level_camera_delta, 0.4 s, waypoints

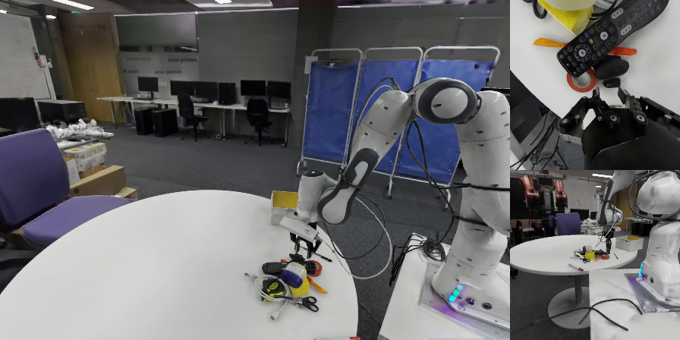R 212 653 778, 0 100 -1, -76 1 64, 47. Camera 681, 1 37 93, 100 -4 0

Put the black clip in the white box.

R487513497500503500499
